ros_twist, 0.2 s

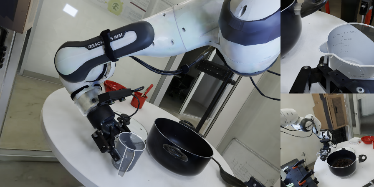R 437 123 46, -79 -46 -41, -49 87 -3, 75. Camera 131 453 336, 72 -65 -23, -53 -74 41

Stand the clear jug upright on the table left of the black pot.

twist: {linear: {x: -0.003, y: 0.002, z: -0.006}, angular: {x: -0.01, y: 0.02, z: 0.02}}
gripper: {position: 0.035}
